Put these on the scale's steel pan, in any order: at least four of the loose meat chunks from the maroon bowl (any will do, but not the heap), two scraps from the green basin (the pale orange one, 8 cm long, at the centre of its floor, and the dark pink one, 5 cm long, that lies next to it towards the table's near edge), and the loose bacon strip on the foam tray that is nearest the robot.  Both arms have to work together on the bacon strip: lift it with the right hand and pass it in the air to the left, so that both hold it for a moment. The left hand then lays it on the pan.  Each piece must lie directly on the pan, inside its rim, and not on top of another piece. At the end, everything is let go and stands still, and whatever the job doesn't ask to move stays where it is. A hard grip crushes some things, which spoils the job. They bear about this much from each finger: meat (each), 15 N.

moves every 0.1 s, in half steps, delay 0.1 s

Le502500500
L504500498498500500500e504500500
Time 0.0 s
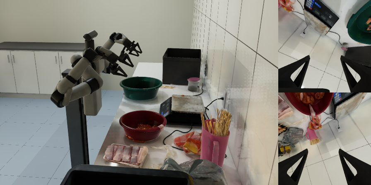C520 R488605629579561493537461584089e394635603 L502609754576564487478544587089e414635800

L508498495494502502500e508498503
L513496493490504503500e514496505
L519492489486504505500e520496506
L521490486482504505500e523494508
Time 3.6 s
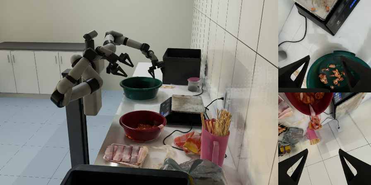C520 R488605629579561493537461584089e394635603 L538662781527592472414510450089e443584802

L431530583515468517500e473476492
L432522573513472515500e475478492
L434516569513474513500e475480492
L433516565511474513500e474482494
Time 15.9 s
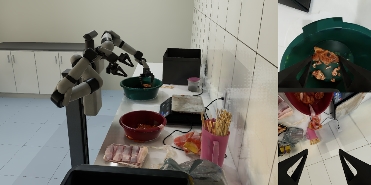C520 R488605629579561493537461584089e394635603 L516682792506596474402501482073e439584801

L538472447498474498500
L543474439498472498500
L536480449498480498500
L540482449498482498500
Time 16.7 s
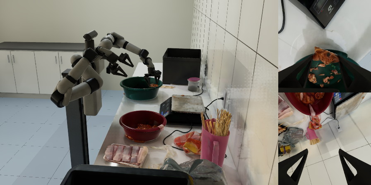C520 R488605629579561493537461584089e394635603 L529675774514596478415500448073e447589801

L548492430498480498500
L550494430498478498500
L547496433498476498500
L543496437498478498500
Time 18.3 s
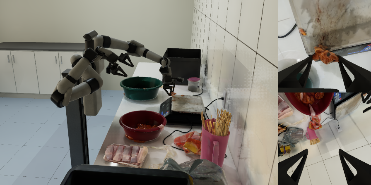C520 R488605629579561493537461584089e394635603 L561678729524597493467501406073e485597765

L532490450498490494500
L521504464498488496500
L518512473498482498500
L522508476500482498500
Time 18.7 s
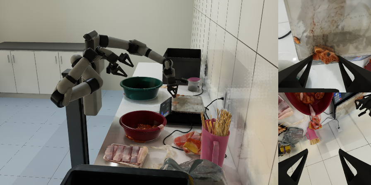C520 R488605629579561493537461584089e394635603 L566678721526596495478501402073e488594750

L519500463498488498500
L516500469498492496500
L511508483500494498500
L507510490500494498500
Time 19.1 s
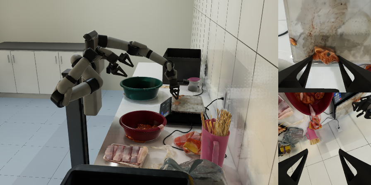C520 R488605629579561493537461584089e394635603 L569679717527596497487501401073e489594740

L503516492498494500500
L505516490498494500500
L505514490
L501512490498498500511
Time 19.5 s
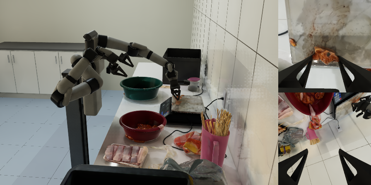C520 R488605629579561493537461584089e394635603 L571680716528596498491501400073e489596736

L500510494500498500511
L502506498500498498507
L500504496
L500502496
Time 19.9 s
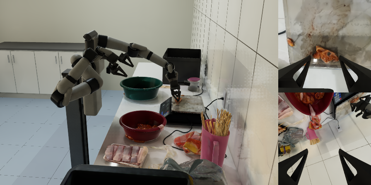C520 R488605629579561493537461584089e394635603 L570681716528596499491501400082e489597735

hold
hold
hold
hold
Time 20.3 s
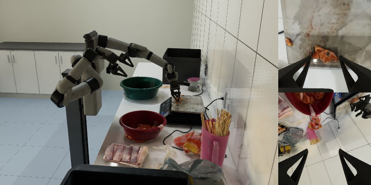C520 R488605629579561493537461584089e394635603 L570682715528596499491501400082e489596735

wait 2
L496480504500502502500
L491458509
L475458532502504506500
L462472555504502506500
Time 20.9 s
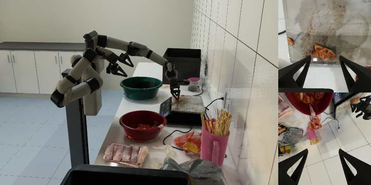C520 R488605629579561493537461584089e394635603 L569679715527596497490500401082e489594736

L451484566503500508500
L466488548504498504500
L470490546502502502460
L480492527502502502460
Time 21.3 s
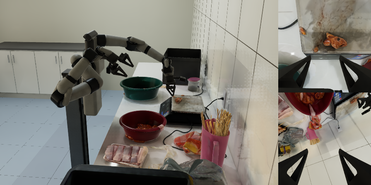C520 R488605629579561493537461584089e394635603 L561675726522598497486500401075e486588749

L491496511500500500473
L502496506500498500493
hold
hold
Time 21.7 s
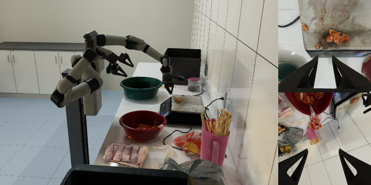C520 R488605629579561493537461584089e394635603 L559675728521598498486501401040e485586752

hold
hold
L480500519500502502500
L463500539
L455498557502502502500
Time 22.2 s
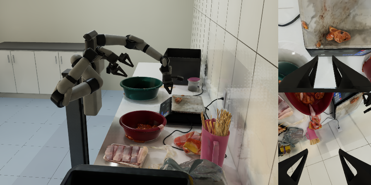C520 R488605629579561493537461584089e394635603 L556675729520598498485501401040e483584754

L459494561
L457494557500502502500
L471496540
L470496544500502500500
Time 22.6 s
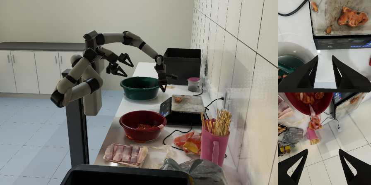C520 R488605629579561493537461584089e394635603 L547675740517598498484501401040e477579763

L460496547500504502500
L453498557
L470496546502502500500
L469496540
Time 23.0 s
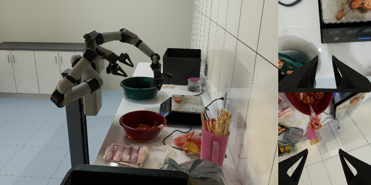C520 R488605629579561493537461584089e394635603 L540675748516599498482501402040e472576768

L461496543500504502500
L451498556500504504500
L470498548
L467498540
